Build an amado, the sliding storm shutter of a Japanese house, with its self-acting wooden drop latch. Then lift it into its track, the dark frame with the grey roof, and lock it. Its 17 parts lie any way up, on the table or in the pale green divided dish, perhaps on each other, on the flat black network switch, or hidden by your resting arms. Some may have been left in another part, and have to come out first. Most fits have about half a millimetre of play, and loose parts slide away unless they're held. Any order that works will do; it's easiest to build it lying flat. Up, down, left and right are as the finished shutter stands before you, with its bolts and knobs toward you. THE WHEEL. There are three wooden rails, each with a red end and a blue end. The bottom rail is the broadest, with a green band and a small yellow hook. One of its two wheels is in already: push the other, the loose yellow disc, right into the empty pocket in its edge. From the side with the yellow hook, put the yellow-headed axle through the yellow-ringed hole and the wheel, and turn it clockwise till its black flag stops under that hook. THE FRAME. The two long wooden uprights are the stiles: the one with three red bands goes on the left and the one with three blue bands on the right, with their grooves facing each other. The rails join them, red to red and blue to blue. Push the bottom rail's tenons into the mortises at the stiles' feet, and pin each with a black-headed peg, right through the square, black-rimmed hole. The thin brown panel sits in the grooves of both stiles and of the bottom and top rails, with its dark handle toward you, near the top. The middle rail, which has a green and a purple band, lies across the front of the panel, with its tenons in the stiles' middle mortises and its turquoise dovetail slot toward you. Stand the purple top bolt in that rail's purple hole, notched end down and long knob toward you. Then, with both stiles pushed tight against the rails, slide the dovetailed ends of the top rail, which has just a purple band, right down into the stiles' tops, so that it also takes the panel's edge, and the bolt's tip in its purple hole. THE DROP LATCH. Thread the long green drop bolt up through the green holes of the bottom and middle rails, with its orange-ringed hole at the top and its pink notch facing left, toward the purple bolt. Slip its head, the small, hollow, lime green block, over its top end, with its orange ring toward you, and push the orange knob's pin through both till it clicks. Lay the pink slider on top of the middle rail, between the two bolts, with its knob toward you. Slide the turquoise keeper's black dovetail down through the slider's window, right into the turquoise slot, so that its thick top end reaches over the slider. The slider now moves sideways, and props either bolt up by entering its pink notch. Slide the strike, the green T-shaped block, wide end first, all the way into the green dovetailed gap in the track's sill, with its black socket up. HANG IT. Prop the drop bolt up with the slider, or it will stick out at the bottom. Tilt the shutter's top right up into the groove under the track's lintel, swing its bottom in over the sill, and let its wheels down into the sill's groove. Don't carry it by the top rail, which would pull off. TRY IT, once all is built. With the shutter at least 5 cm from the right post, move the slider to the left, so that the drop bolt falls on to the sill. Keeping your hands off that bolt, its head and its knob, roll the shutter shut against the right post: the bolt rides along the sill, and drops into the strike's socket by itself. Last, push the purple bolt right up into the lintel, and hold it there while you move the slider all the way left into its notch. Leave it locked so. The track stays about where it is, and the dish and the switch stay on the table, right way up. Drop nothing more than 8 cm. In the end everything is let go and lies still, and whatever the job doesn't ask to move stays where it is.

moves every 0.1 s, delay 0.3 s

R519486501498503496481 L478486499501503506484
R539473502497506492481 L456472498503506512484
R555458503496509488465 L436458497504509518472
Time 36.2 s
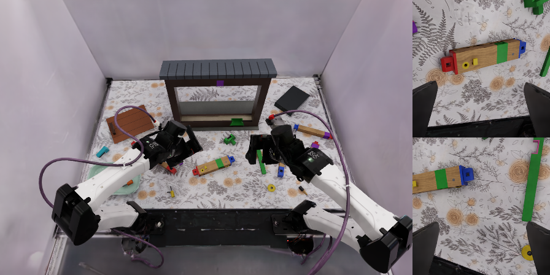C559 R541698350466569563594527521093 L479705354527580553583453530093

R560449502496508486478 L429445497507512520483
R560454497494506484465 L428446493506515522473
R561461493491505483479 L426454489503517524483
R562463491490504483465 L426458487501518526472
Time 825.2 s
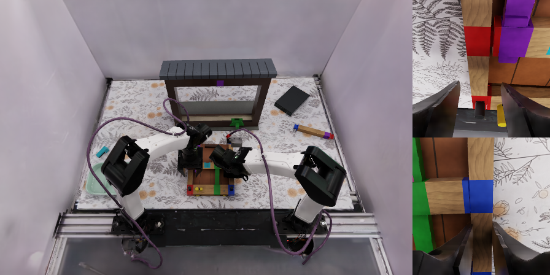C559 R519735347502588547600500495020 L476732343495600501600505501045

R506507497499503498490 L497510496
R506507497499503498490 L496510496
R506507497499503498490 L497510496
R506507497499503498490 L497509496
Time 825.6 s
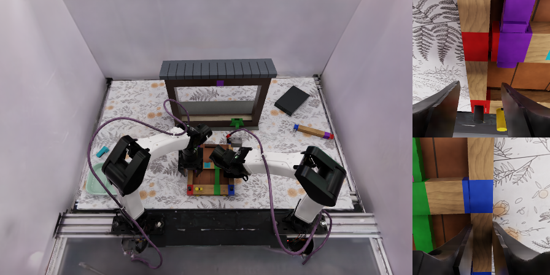C559 R519735347502588547600500495020 L477733343495600501600505501045

R506507497499503498490 L498505497
R506507497499503498490 L499502499
R506507497499503498490
R506507497499503498490
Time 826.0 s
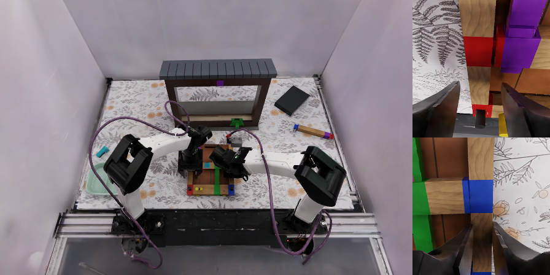C559 R519735347502588547600500495020 L476736342493600499600507500045

R506507497499503498490
R506507497499503498490
R506507497499503498490 L500499500500500499460
R506507497499503498490 L500499500500500499460
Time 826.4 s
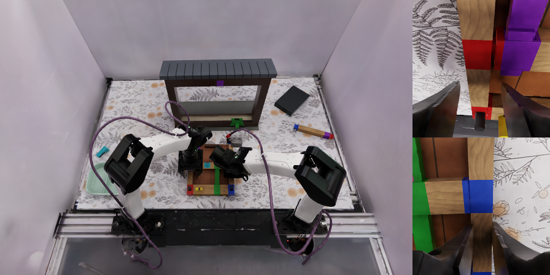C559 R519735347502588547600500495020 L476736343494600499600506500045

R507507497499503498490 L500499500500500499466
R507507497499503498490 L500499500501500499481
R507507497499503498490 L500499500501500500481
R507507497498503498490 L500499500501500500481
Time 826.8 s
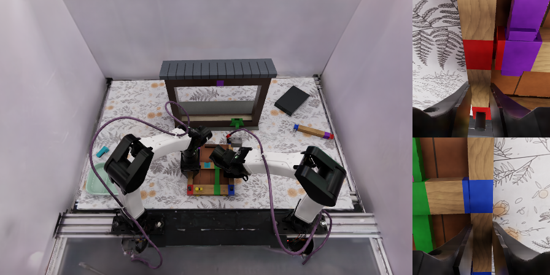C559 R519735347502588547600500495020 L476736342494600499600506500020

R507507497498503497490 L500501500
R507507497498503498490 L500503501
R506507497499503498490 L500503501
R505507497499503498490 L499503500
R506507497499503498490 L499503500
R506507497499503498490 L500503500
R506507497499503498490 L500503500
R506507497499503498490 L500503500
R506507497499503498490 L499503500
R506507497499503498490 L499503500
R503505495498500498490 L500503501501500497490
R499504494497496498490 L501503503501500495490
R490502495498495502490 L508503505502500492490
R481500496498495507490 L516502508502500490490
R471495499499495511490 L523500510503501488490
